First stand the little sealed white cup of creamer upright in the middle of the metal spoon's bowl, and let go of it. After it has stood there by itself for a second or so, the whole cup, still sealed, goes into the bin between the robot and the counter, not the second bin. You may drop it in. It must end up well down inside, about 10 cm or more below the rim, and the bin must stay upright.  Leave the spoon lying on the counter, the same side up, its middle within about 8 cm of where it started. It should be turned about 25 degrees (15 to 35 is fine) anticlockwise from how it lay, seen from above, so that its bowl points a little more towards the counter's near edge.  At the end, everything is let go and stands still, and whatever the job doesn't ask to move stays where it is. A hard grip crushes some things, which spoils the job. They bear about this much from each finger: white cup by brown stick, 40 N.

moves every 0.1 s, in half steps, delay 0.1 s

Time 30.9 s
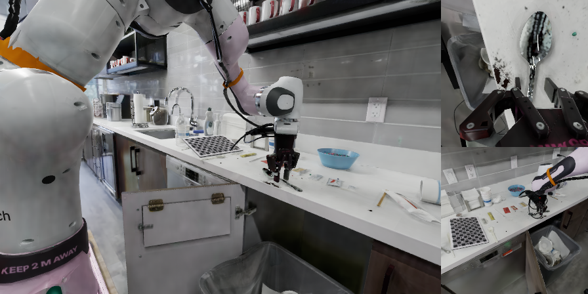C512 R559571434500600500588500548043e471452372

R497494499
R497494499500500500460
R497494499500500500460
R498496496500500500460
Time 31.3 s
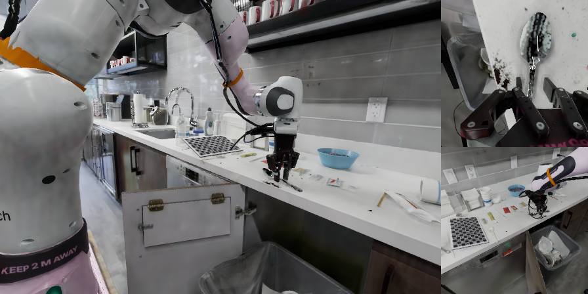C512 R558571434500600500588500548035e470452372

R498498496500500500469
R498500496500500500478
R499500498500500500488
R499500498500500500492
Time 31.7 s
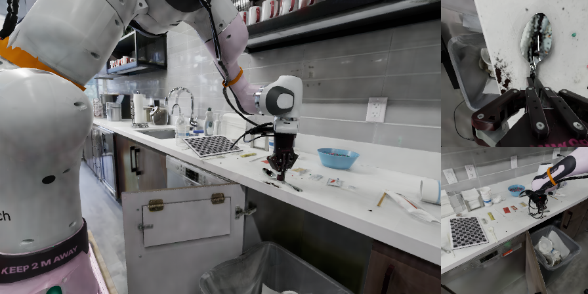C512 R558570434500600500588500548007e470451372

R502500499499500498493
R502500499499500498493
hold
hold
hold
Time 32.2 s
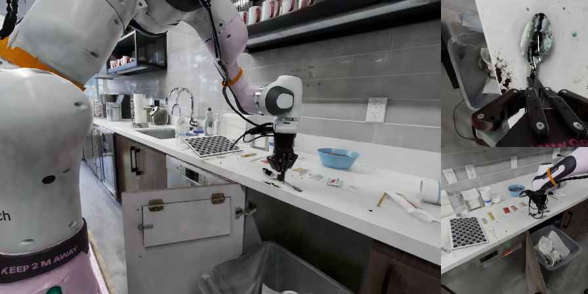C512 R558570434500600500588500548007e470451372

hold
R500494500
R500486500
R502484499500488500493
R502484499500476500493
R499488498499464503493
R498494496499458503493
R496498497500456504493
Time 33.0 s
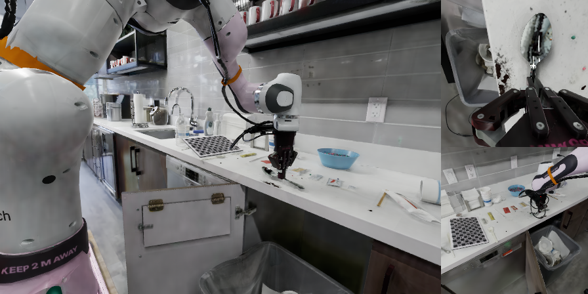C512 R559568434502600500582499557007e470451371

R496498497500454504493
R498502496500454504493
R498506496500454504493
R499510498502466504493
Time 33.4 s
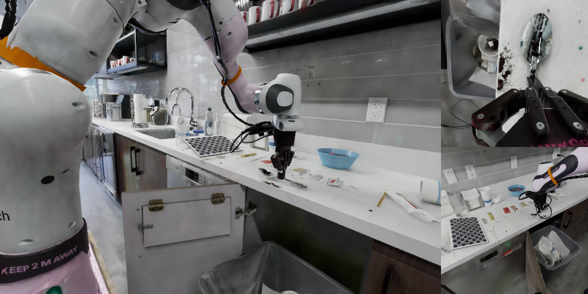C512 R558569434502600499568500574007e470451371

R499514498502480504493
R502512499502490504493
R503510501501494502493
R505506502
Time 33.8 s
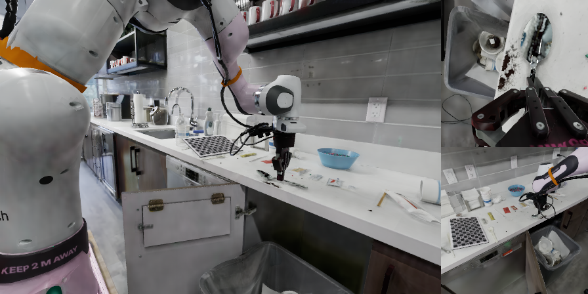C512 R558570433501600499560500580007e471451370

R506506504
R506506504
R508506503
R508504503
